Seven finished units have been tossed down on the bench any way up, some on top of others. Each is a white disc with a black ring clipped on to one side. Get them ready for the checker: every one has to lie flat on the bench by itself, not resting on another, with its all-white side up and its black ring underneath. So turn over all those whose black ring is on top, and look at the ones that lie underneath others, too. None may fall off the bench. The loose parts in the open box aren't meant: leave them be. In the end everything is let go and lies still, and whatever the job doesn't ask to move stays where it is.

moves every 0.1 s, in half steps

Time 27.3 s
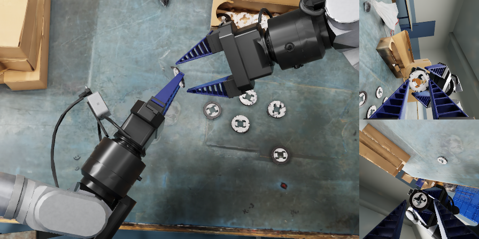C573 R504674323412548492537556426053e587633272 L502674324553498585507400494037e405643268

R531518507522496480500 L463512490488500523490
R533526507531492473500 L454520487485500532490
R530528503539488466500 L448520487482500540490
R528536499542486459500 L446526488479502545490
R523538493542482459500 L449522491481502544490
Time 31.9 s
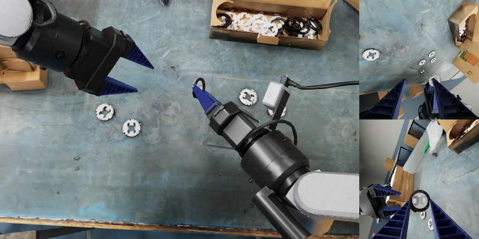C573 R510680321447524581546589504037e613644250 L487680325570572500555447564053e409623270

R468460503509510563490 L549468507473492455500
R471474509506508556490e479582492 L542476502478494460500
R475486509503504546490e474560501 L534484496480496468500
R481494506503502528490 L524490495486496477500
R489502507500502518490 L516496496493498487500
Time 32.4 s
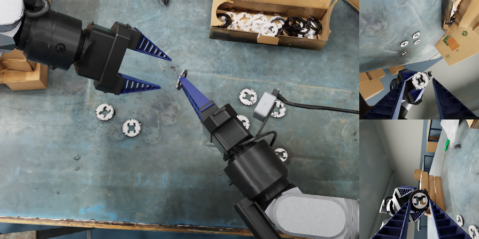C573 R503674322446497584506600508037e609662248 L496675325588548493536446576053e411632273

R495498507501500510490 L508498499497500492500
Re499490508 L504498500
Re499484510
hold
hold
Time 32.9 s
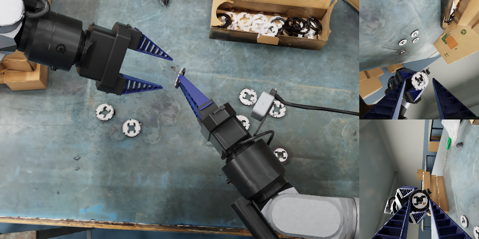C573 R503674323446495584503600508037e608662249 L497675325589546493535445576053e411633273

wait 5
L515498494500504502500
L529496489500508502500
Re498476516 L531496487500508502500
Re496468523 L525498489500506502500
L517500492
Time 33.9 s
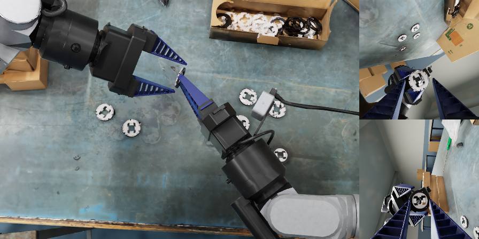C573 R503673323446495584504600508037e607659252 L503674322588546487539446575053e414633275

L510502495
L502502500502500502460
Re493464525 L500502500502500502460
Re495466525 L500500502500498500461
L498500502500498500464
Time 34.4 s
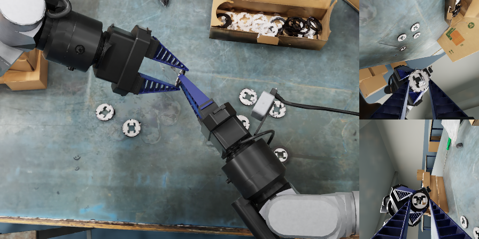C573 R503674323446495584504600508037e607655254 L504674322588547488539446574037e414633275

R500500498500500500518 L498500500500500500464
R502500498500500500518 L498500500500500500464
R513504493495500494515 L488504505505500506490
R525506489493500489500 L479508508507502511490
R538510480486496477500e533422486 L469514511516504520490
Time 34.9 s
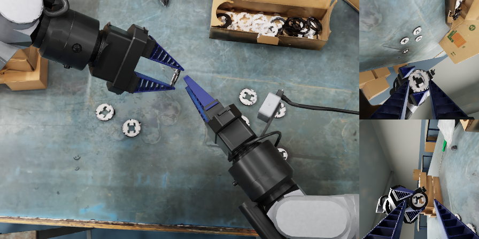C573 R507676321446503584511599503053e610649252 L501676323584552489543445571037e414631274

R551516472480496468500e540398476 L461522514523506530490
R559514470480494460500 L461526510528508537490
R561522465475492456500 L463530508531510541490
R565520467477492456500 L466532506533510541490
R565524467477492456500 L468534505533510541490
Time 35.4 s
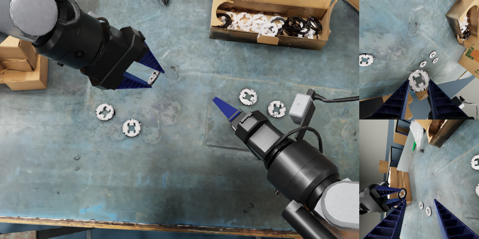C573 R523683313449543575548586484053e617623242 L491684326560580502567448553037e414621272

R565528469481492454500 L470536501531512543490
R565528471483492454500 L472538499531510543490
R567532471483492454500 L474540499531510541490
R570534474485492451500 L474542497531512541490
R572540476487494451500 L477546496531512541490
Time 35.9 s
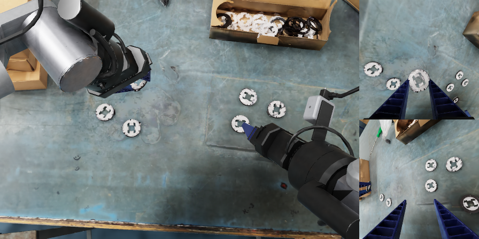C573 R539693304469573561582553479053e615609238 L482695328526593525587466535037e417611271

R568544475489492451500 L481548494531514543490
R564550475490492449500 L481548494529514543490
R560552476492494447500 L483546494529512543490
R546548479495496452500e453504567 L485540494526510537490
R535540484496496460500e451512568 L491534493522510532490
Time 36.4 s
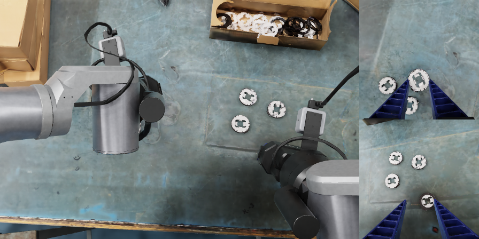C573 R553706298500584554598511483053e606606249 L478706328496588548597493521037e429607274

R519530490497498472500 L494524497514506523490
R516518498500500482500 L498516496507506513490
R512506501501502490500 L498504500505502506490
R510502501
R508498503
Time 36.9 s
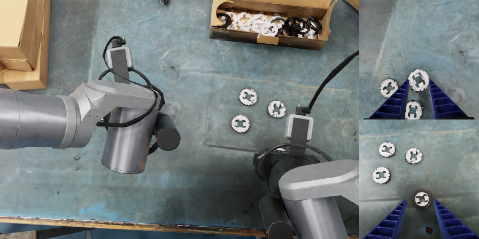C573 R554710296509584553599500484053e600607257 L477708328490584553598500519037e434608276

R509496505
R509496505
R509496505
R506498501
R504500502
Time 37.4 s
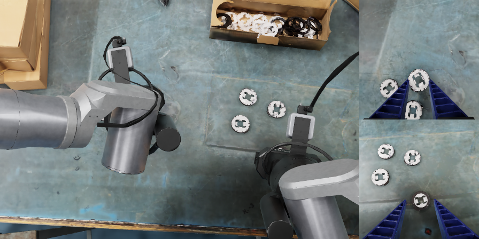C573 R555709297510584554599499483053e600607257 L477708328490584553598500519037e435608276

hold
hold
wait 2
R500510498 L498512500502502502490
R500522496500498502500 L498522500
R501528492 L498528496
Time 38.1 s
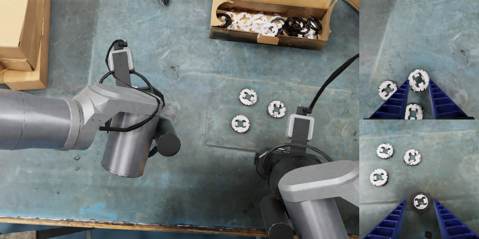C573 R555711297509583554599500484053e600609257 L477711328490583555598501518036e435609277

R501524492 L500524498502498502490
R499516494 L500516500e491528509
R502512498 L498510498e483528508
R502508498500502500460 L500506498498500498518
R502504498500502500460 L500502500500500498518
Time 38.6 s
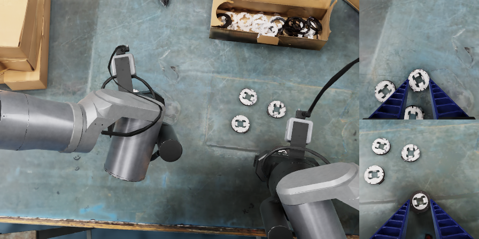C573 R555714297509584554599500483038e600611259 L477714328489582555598502518045e434613278

R500502498500500500460 L502490502495498492515
R500504496498498500464 L504480500493496489500
R494490499499500506464 L509462505488494479500e452494483
R488476501499502514464 L510454503481494472500e439494478
R471456513503502528490 L511450507478490464500
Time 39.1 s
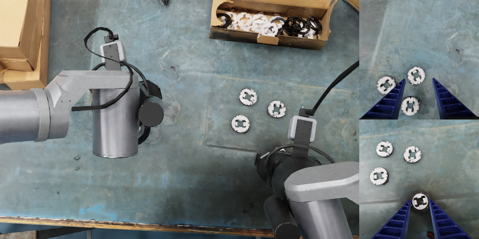C573 R553711297503584554598508482036e603609255 L479707327501590544597488521053e424612275

R460446518504504538490 L513450507476488462500
R451440527507506546490 L511448511474488461500
R443438530509506549490 L513450511473488459500
R443440532511510551490 L511452513476486460500
R441444532511510551490 L513454511474488461500
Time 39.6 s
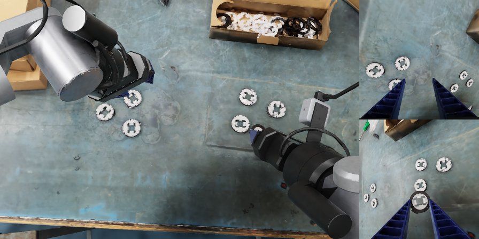C573 R539696304471574561584550478036e614610241 L483694327531593521586463535053e414614271

R437450533513510549490 L513454509474488461500
R437450535515510549490 L513456509474486461500
R433454529517508546490 L515458506472488461500
R433458531519508546490 L517460508472488461500
R429462528519508546490 L521462506474488461500
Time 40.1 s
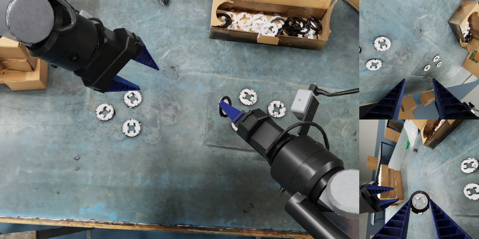C573 R522682314450544575551584484036e616621243 L488683327562579503565447554053e411622271

R433466531521508546490 L523464504474488461500
R435468531523508546490e486616538 L526468499472488461500
R439474531523508546490 L528472497472488461500
R451480527521508542490 L524480497474490467500
R462490524520506534490 L520486498479492472500
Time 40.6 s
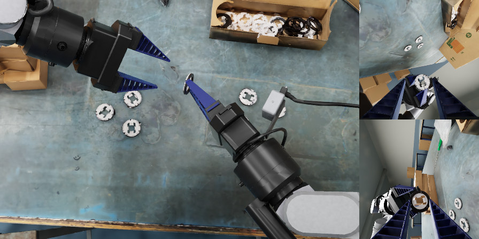C573 R505673321445505583512599503036e611648252 L496676325584553493541445573053e411631273

R476496517514504523490 L516490498486494481500
R487502511507504513490e478520516 L510496499491496487500
R497498506505502508490e488496515 L504496502497498492500
Le500494500
hold
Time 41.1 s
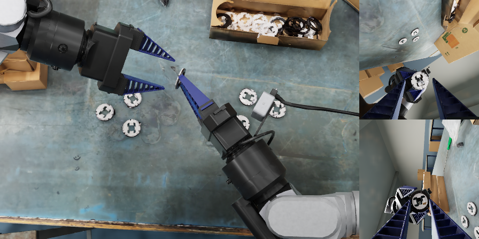C573 R503673323446495584503600508036e607655254 L498675325589546491536446576053e411634273

L496500502
L498498502
hold
hold
hold
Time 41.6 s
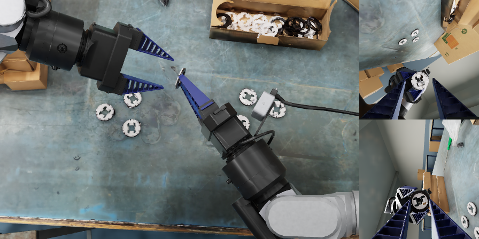C573 R503673323446495584503600508036e607655254 L497675325589546492535446576053e411634273

hold
hold
L513498495
L525494487
L528494483500500502500
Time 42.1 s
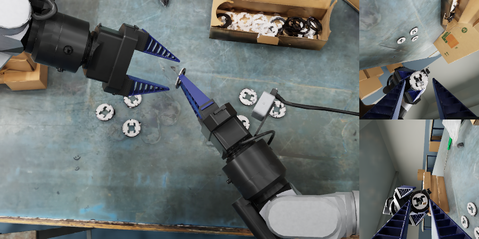C573 R503673323446494584503600508036e607655254 L501674324589546493535445576053e411633273

Re497486508 L527496485
Re497484510 L517500490
L507502493
L504502498500500500460
L502502498498500500460
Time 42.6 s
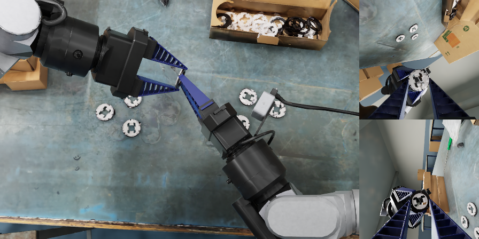C573 R503673323446494584503600509036e606653255 L504673322588546493535445576038e411632272

L500502500498500500461
L500502500500500500464
R500500498500500500518 L500500500500500500464
R500500498500500500518 L500500500500500500464
R515500494501498492515 L486504501505502506490
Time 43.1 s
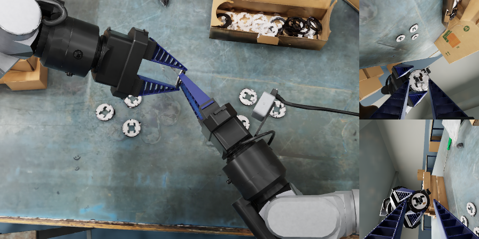C573 R504673323446495584504600509052e607651254 L503674322588547492536446576037e410631272

R531498489502498486500 L474508503509504511490
R550496483505496473500 L454514505518506520490
R562496475508492461500 L442520500523510528490
R576494478509490451500 L435522493530514535490
R580494475508486445500 L432526487532516539490
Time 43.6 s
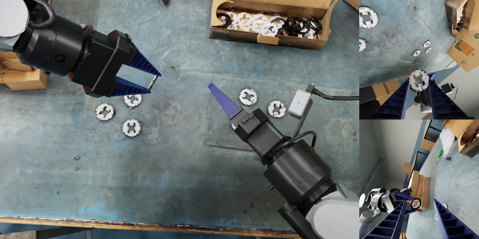C573 R520673318441510580537592516053e618633242 L489679322573568497555443561037e407624269

R584490477508482445500 L432528483534516539490
R584490477508482445500 L434532481534516539490
R586490481508480445500 L435536477533516541490
R584488481506476447500 L437536475533516541490
R591486488508476447500 L439538472532516539490
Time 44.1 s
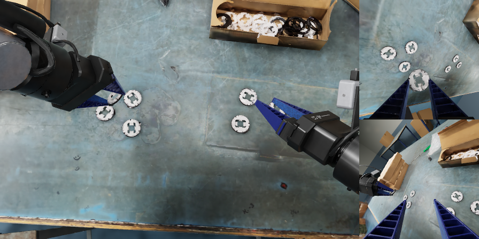C573 R542672311438537569572561532053e624615218 L471689318544589515582454535037e400615259

R591486488508474447500 L439542472532518539490
R589484486509472451500 L442546470532518539490
R591484488509472453500 L444546470532518539490
R591486488509470453500 L451548471532518539490
R591486488511468453500 L457550472532518539490
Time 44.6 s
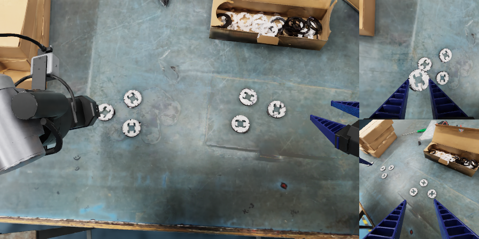C573 R565670306443561555579521558053e623611208 L455700313513590540597481511037e395613252

R577488490510472459500 L469548475528516535490
R563488491508476465500 L478544478521512530490
R542492496506484477500 L488532483514510521490
R526492499505490487500 L495522487507508513490
R510496499503494494500 L497512494503504506490
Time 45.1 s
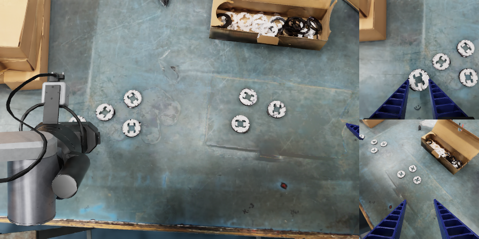C573 R577669304450571549570500571053e623611206 L450708311499584554600500501037e396616255

R504496502 L502506496
hold
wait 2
L502512498
L502522496502500502490
L500524496
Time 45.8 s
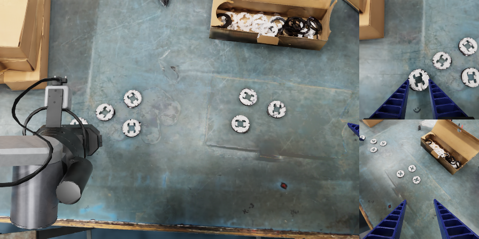C573 R577669304450571549570500572053e623611206 L450711310499583555600501501037e397617257

L499522494
L500514498
L500510500
L500506502500500500518
L500504500500500500518
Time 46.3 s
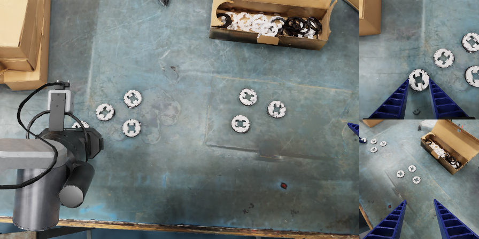C573 R577669304450571549570500572053e623611206 L450714310499584555600501501045e397618257

L498484498500500500515
L494468499498502500500
L488438499494506499500
L481418496492508499500
L470398499492508499500
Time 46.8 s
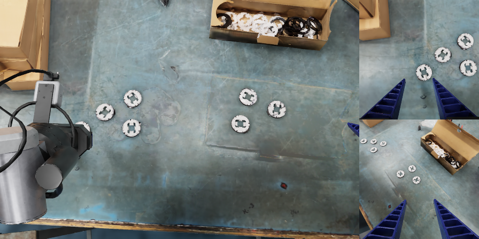C573 R577669304450571549570500572053e623611206 L446701307501588548600501495053e393613248

L461392492488510499500
L457388493488510499500
L455390493488510499500
L459404494490508499500
L465416496492506499500
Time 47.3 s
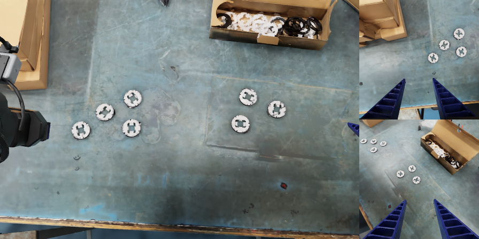C573 R577669304450571549570500572053e623611206 L435676303505594535599501485053e388610234

L478442498
L486462501500500500500
L494482499
L498492502
hold
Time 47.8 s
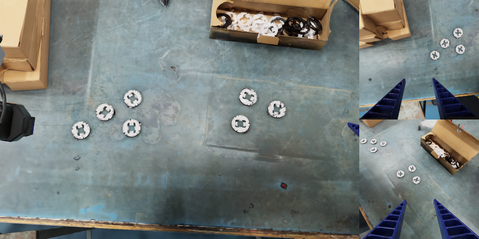C573 R577669304450571549570500572053e623611206 L433670302505594534599501484053e387609233

hold
hold
hold
hold
hold
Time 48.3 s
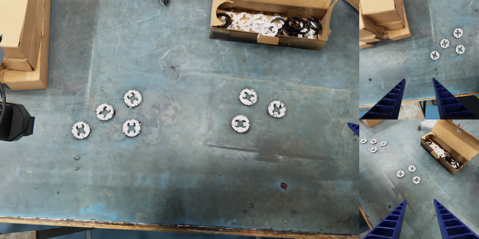C573 R577669304450571549570500572053e623611206 L433670302505594534599501484053e387609233

hold
hold
hold
hold
hold
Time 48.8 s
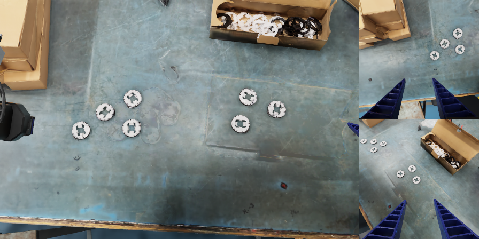C573 R577669304450571549570500572053e623611206 L433670302505594534599500484053e387609233

done
